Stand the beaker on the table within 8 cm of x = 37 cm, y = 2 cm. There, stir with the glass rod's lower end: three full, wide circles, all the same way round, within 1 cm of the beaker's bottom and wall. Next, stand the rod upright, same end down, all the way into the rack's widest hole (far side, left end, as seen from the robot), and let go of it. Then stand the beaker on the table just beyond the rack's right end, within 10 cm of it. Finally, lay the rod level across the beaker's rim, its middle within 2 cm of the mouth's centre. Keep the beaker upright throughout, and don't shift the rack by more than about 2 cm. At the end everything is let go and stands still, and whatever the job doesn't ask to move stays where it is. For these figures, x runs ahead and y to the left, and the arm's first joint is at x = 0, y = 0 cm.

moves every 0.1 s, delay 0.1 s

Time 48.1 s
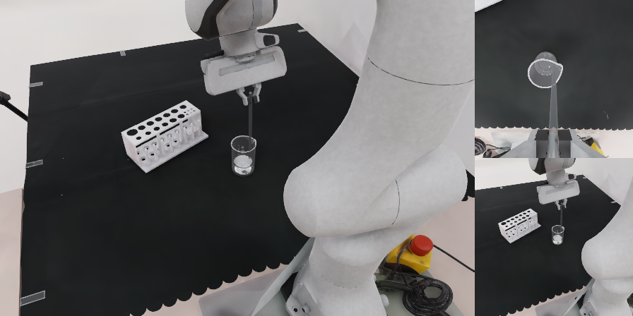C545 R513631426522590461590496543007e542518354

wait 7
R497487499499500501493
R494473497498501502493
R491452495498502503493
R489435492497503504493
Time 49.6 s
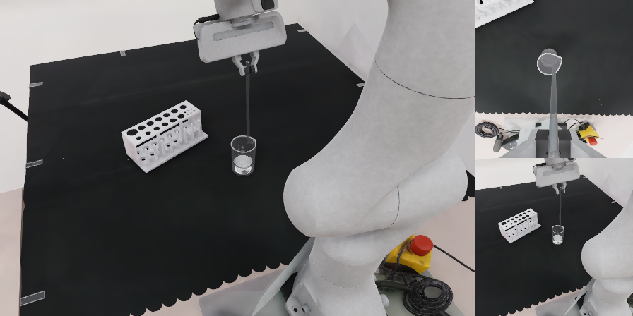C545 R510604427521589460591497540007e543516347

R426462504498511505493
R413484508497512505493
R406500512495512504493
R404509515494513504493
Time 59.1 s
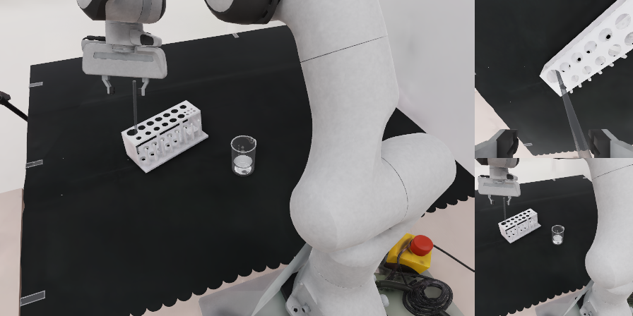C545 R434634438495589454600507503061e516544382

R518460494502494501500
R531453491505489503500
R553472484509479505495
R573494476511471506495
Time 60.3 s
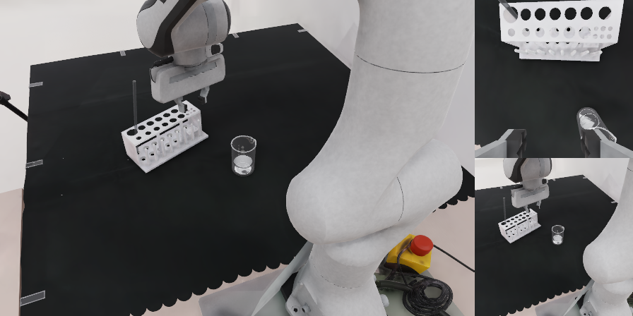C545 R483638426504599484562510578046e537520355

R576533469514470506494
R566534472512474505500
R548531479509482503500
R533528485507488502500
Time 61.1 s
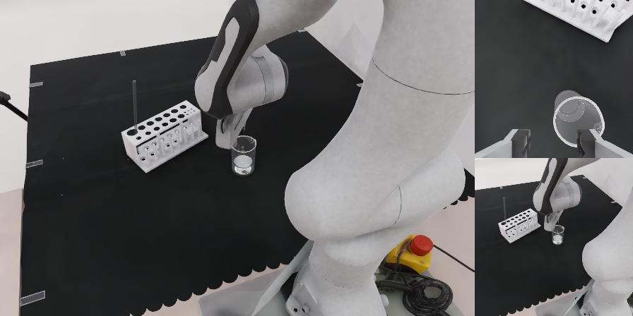C545 R505652418500600499533501595041e542517349

R508504499
R508504499
R507504498
R505504498
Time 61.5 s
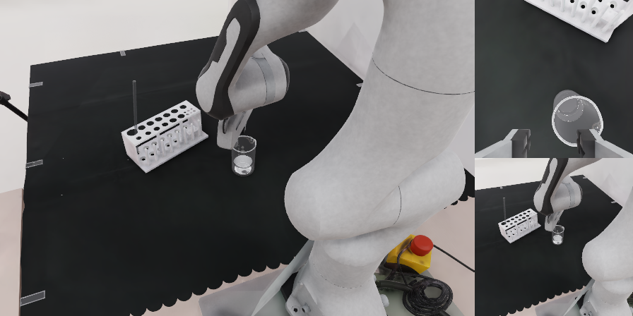C545 R506653418500600500532500595041e542517349

R502502498
hold
hold
hold
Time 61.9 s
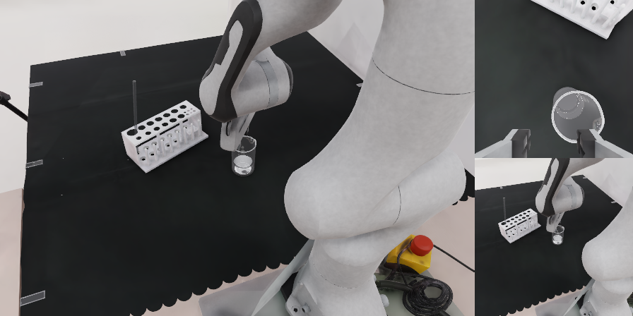C545 R507653417500600500532500595041e542517349

hold
hold
hold
hold
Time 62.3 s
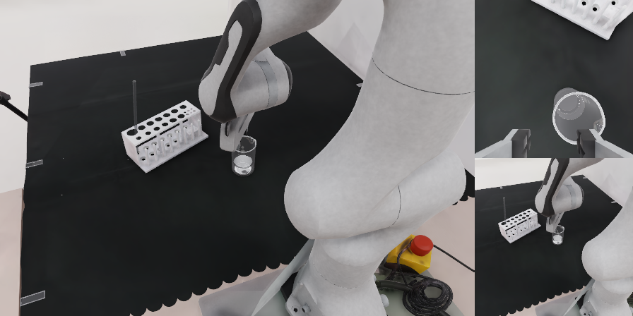C545 R507653417500600500532500595041e542517349

R500510501
R500520500
R500530500
R499537499
R499539499
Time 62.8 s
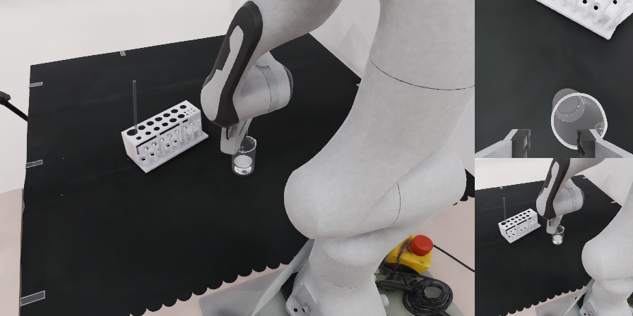C545 R506658417500600501530499595041e541519353

R500538500
R500534502
R500530504
R498521505499502499495
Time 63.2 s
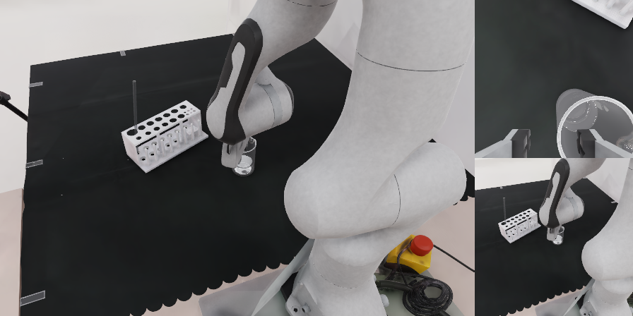C545 R507667416499600500531500595041e539522362

R497514506499501499495
R495508506500501499495
R495505505
R496504505
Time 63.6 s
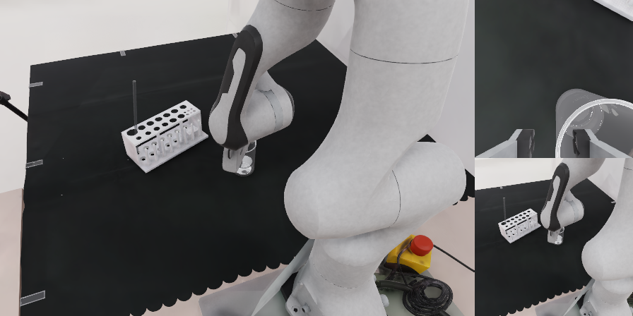C545 R507669416499600500530500595027e538524365

R497504504
R497504503
R498504502
R499503501
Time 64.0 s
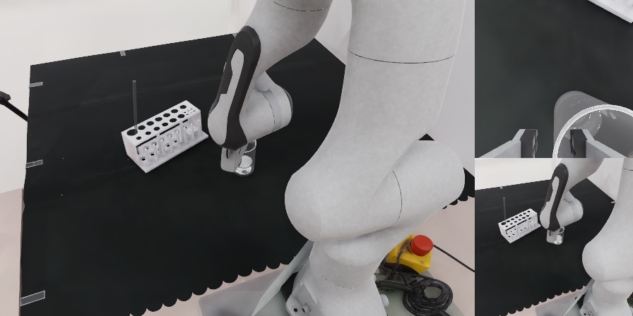C545 R506670417500600500531500595028e537524366

R500502501499501500495
R501500501500500500495
R501499500500500500490
R501498500500500500490
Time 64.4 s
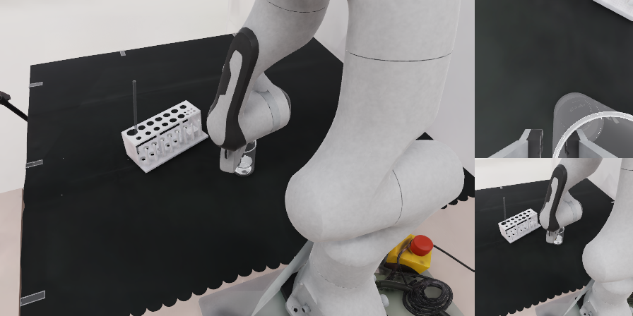C545 R506671417500600500532500595021e536525367

R501498500500500500490
R501498500500500500496
R501498499500500500495
R501498499
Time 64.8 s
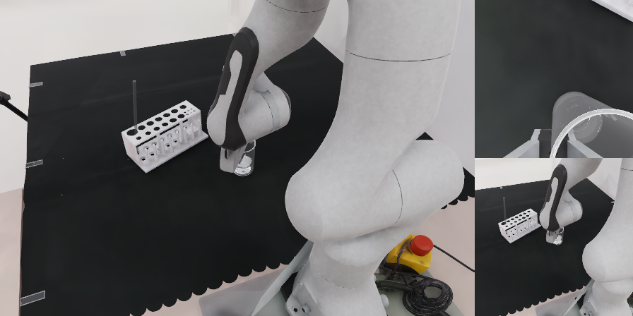C545 R506671418500600500532500595004e537525367

R501498499
R501498499
R501498499500500500505
R501498499
R501498499
R501498499
R501498499
R501498499
R501498499
R501499499
hold
hold
R500499498
R500499498
R500499498
R500499498
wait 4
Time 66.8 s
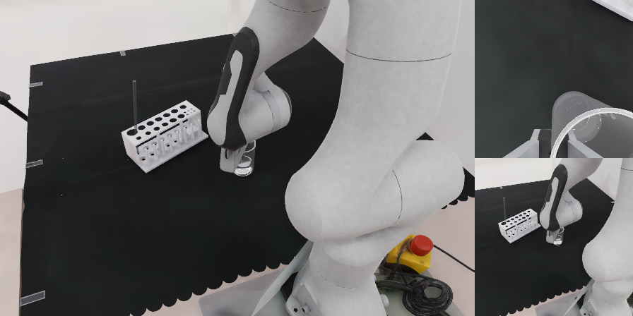C545 R506671417500600500532500595004e537525367

hold
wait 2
R500488504500499500500
R500476506500498500500
R499472525500489500500
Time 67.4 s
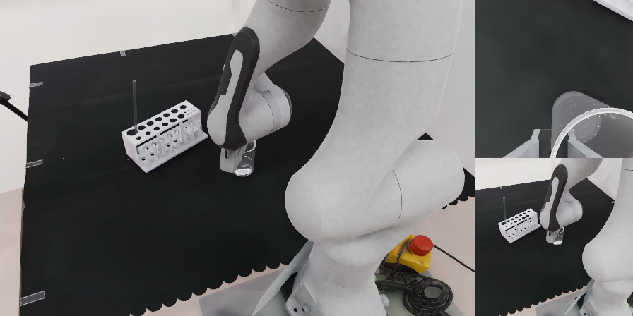C545 R506670417500600499531500595004e538524365

R499471544500480500500
R497479564500473501500
R495490576500470501500
R492500581499468502500
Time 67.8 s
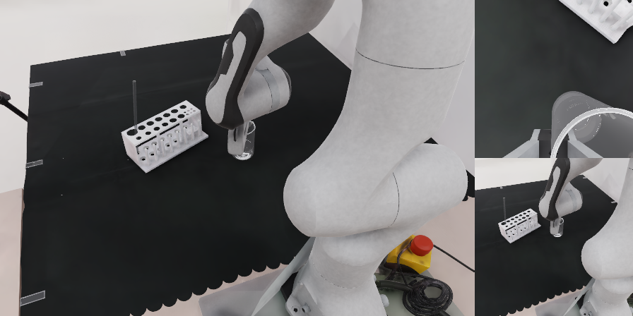C545 R508660430502600502507498600004e540523364

R489510582498467502500
R482517583497469501500
R476521583497472501500
R463522578497479501500
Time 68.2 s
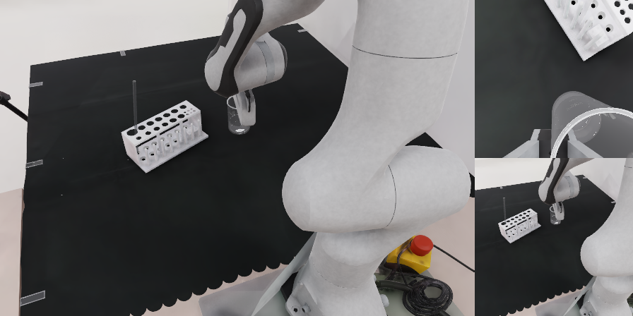C545 R506657451501600502476498597004e541527372

R452521573497485501500
R447524561498491501500
R447527552498495501500
R460534536499497500500
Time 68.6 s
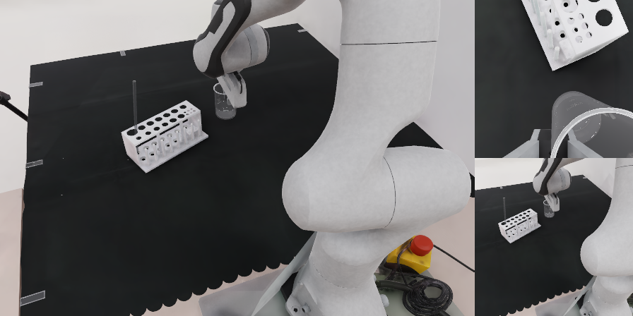C545 R495659468500600501465499594004e539536384

R473540524
R484540515
R491537511
R493528511
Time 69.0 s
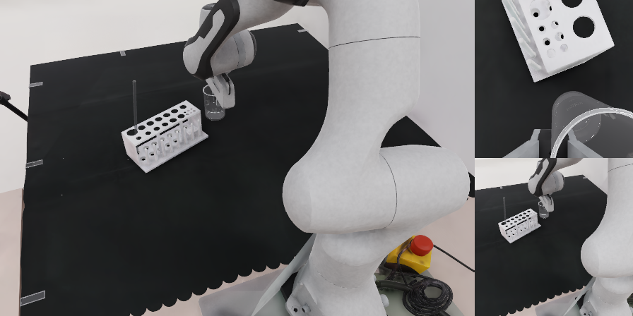C545 R490666471500600499463501593004e536543390

R492520511
R491515510
R491513510
R491514509
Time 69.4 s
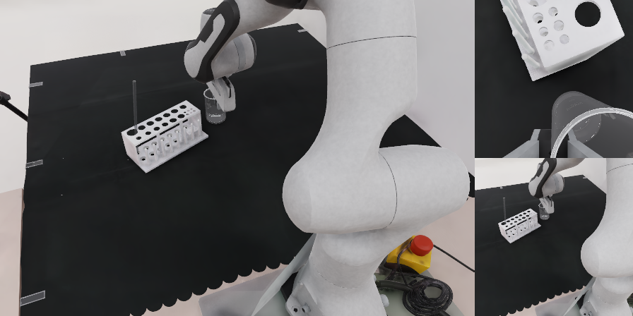C545 R490667472500600499463501593004e536545392

R492514508
R494512505
R497508504
R500502502
